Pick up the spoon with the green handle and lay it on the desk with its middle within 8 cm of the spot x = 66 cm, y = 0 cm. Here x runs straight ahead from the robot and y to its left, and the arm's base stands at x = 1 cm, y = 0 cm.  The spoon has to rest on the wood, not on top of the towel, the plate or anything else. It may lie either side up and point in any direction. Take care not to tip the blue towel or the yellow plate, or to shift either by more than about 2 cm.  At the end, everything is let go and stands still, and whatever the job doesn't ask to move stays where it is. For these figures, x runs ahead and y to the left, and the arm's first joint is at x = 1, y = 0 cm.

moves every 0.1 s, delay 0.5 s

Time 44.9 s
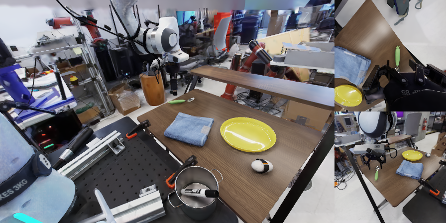C533 R498591433497600500504501600070e456456348

hold
hold
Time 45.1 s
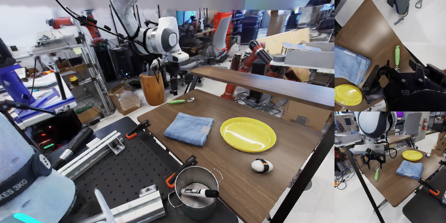C533 R498590433498600500504500600070e455456348

hold
hold
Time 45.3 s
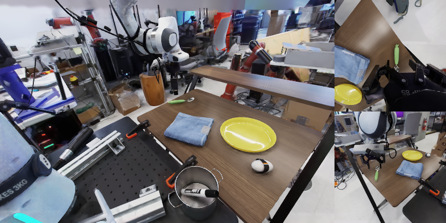C533 R499590434499600500505500600070e455456349

R500511499
R500521499
